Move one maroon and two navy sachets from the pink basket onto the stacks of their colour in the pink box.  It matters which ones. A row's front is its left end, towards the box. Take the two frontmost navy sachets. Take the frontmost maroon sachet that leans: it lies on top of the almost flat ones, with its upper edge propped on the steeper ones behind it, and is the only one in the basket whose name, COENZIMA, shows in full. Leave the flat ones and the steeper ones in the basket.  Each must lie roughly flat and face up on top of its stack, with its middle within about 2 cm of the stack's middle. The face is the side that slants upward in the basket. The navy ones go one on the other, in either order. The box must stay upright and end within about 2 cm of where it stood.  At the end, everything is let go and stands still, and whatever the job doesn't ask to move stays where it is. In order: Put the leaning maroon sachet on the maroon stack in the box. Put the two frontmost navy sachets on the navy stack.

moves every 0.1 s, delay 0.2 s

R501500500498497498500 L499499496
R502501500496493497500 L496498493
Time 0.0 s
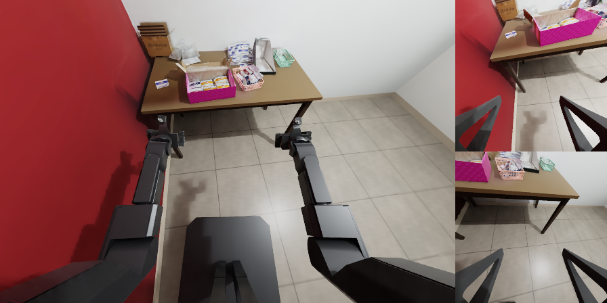C560 R572628354511554583599483497100e579604237 L431627355488552585599514505099e428605236

R508498501492485493500 L495493484
R513496502488479489500 L495493473
R519492505486472484500 L491491461
R518493505483467483500 L486486456
R522497504481466482495 L483480452
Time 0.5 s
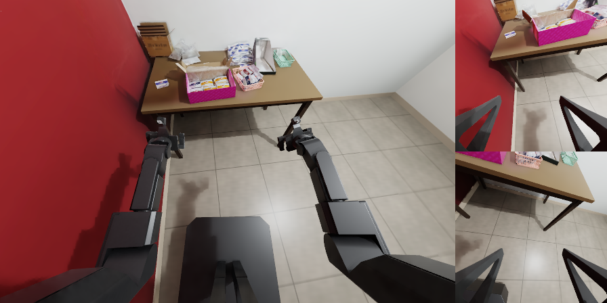C560 R573629352497566575593475526100e589599241 L432625349489552585599514504099e428605230

R523499504480467482496 L484478450
R522501503480468482500 L485477449
R521501503480468482500 L485477450
R522502502479468482500 L486478452
R524502503479469482500 L487479454
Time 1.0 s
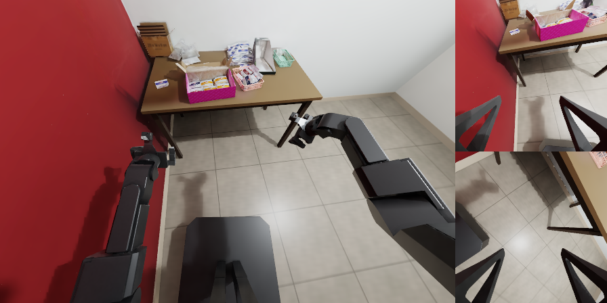C560 R579626353482590541546471584095e611577262 L428618326489553584599513505099e425602209

R523501502481474484495 L488482461
R519501501484478486495 L490484468
R510503499489484490500e491460535 L491488479
R503503499492490493500e491469526 L492491486
R504503498496495496500 L493494493
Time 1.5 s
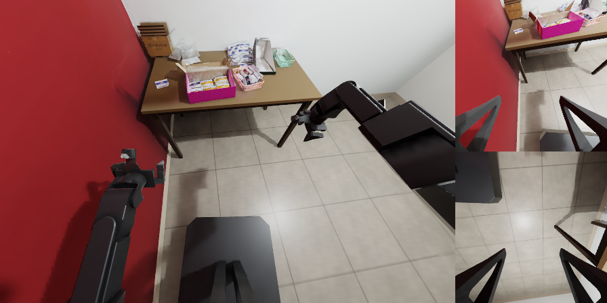C560 R588625353496600506493494600090e610555287 L425612307489553584599513505099e423596190

R506503500499499497500 L494496495
R502503500 L495498497
R502503499 L495498497
R502503499 L495498497
R501503499 L495498497
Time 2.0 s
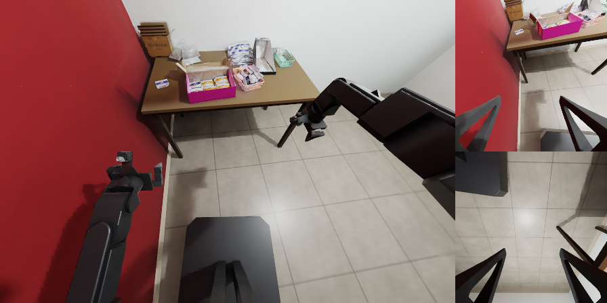C560 R588626353499600501485499599090e609548292 L425610305489552585599513505099e423594188

R501502499 L495499498
L497499499
hold
hold
hold
B505500501
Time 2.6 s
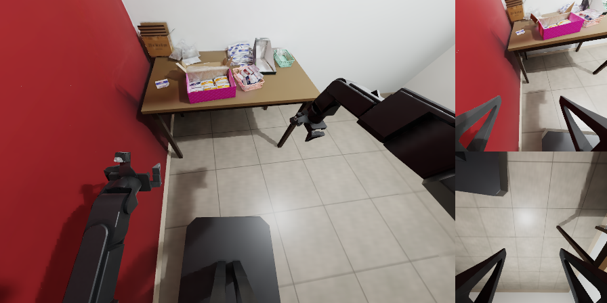C560 R588626353500600501486499599090e609548293 L424609305488552585599515505099e422593188

B510500502
B515500502
B519500503
B520500504
B521500504
B521500504
B521500504
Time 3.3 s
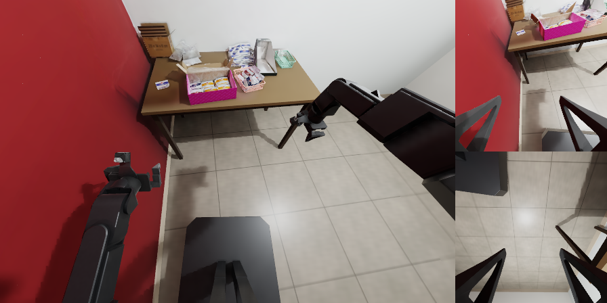C560 R588626353500600501486499599090e609548292 L424610305488552585599515505099e422593187

B521500504
B520500504
B520500504
B520500504
B520500504
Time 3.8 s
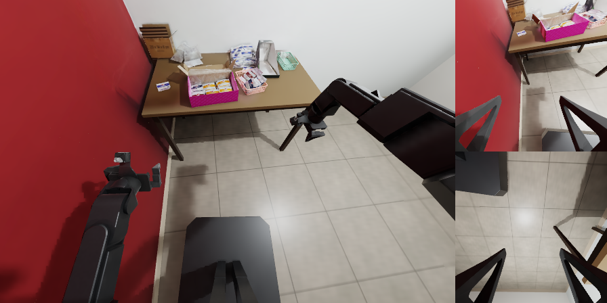C560 R588626353500600501486499599090e609548292 L424610305488552585599515505099e422593187

B520500504
B521500504
B521500504
B521501504
B521501504
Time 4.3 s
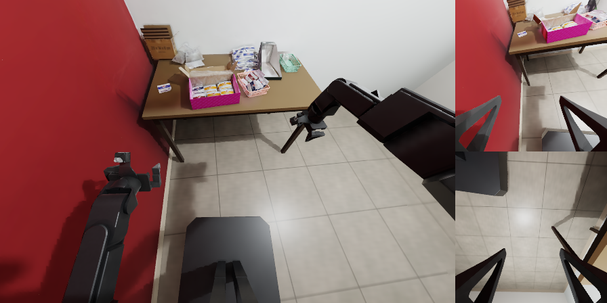C560 R588626353500600501486499599090e609548292 L424610305488552585599515505099e422593187

B520501504
B520501504
B520501504
B520501504
B521501504
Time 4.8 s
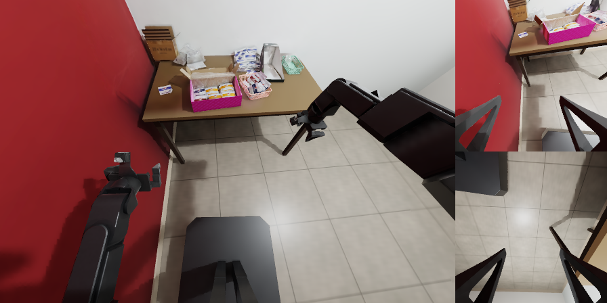C560 R588626353500600501486499599090e609548292 L424610305488552585599515505099e422593187

B521500504
B521500504
B521500504
B521501504
B520501504
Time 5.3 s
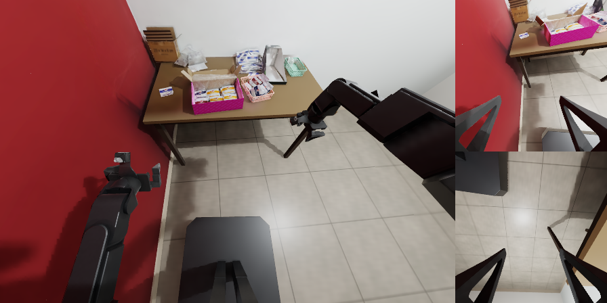C560 R588626353500600501486499599090e609548292 L424610305488552585599515505099e422593187

B520501504
B520501504
B521501504
B521501504
B521501504
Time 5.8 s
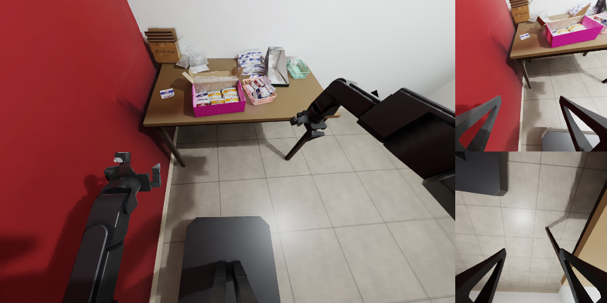C560 R588626353500600501486499599090e609548292 L424610305488552585599515505099e422593187

B521501504
B521501504
B520501504
B520501504
B520501504
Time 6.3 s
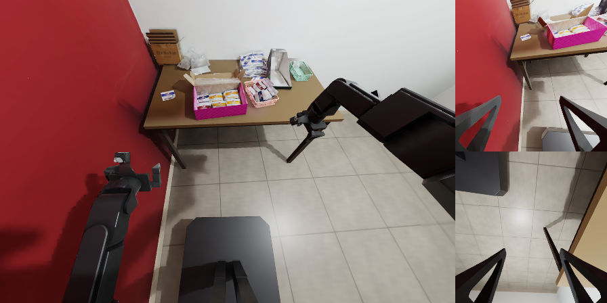C560 R588626353500600501486499599090e609548292 L424610305488552585599515505099e422593187

B520500504
B521500504
B521500504
B521501504
B521501504
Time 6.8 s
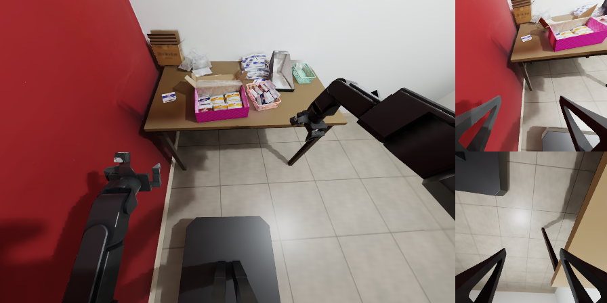C560 R588626353500600501486499599090e609548292 L424610305488552585599515505099e422593187

B521501503
B521501503
B521501504
B520501504
B520501504
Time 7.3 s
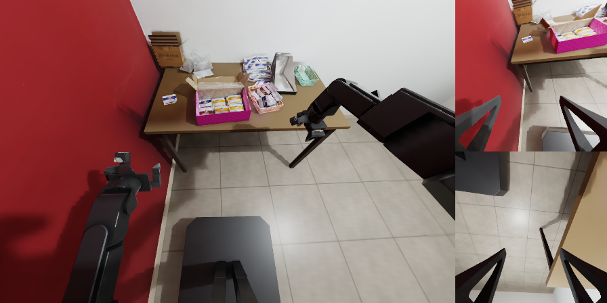C560 R588626353500600501486499599090e609548292 L424610305488552585599515505099e422593187

B520501504
B520501504
B521501504
B521501504
B521501504
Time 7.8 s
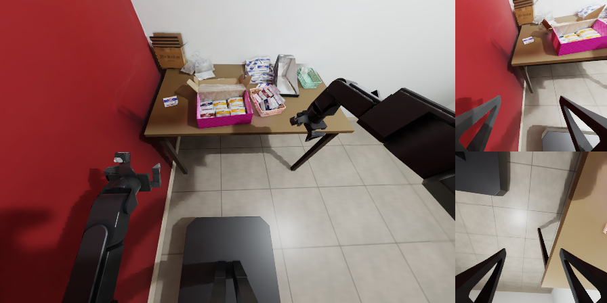C560 R588626353500600501486499599090e609548292 L424610305488552585599515505099e422593187

B521500504
B521500504
B521500504
B520501504
B520501504
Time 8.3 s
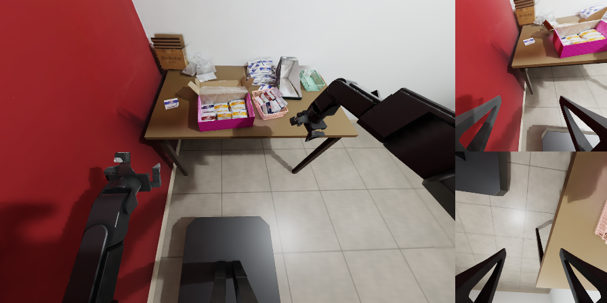C560 R588626353500600501486499599090e609548292 L424610305488552585599515505099e422593187

B520501504
B520501504
B521501504
B521501504
B521501504
